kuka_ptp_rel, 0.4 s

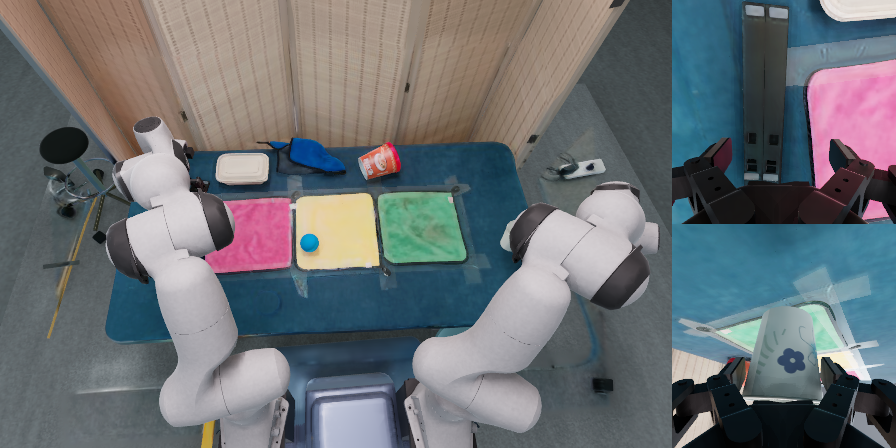R joints -29 27 -24 -115 57 99 -13, 447 -531 147, 36 70 -61, -89 45 -2, 67. L joints 15 32 8 -100 -6 132 -14, 614 504 126, 0 0 -100, -9 -100 0, 85. Camera -138 36 1228, 50 -1 -86, -1 -100 0

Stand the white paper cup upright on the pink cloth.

R: PTP_REL {A1 3.40, A2 -3.20, A3 1.58, A4 -4.66, A5 0.54, A6 3.07, A7 0.42}
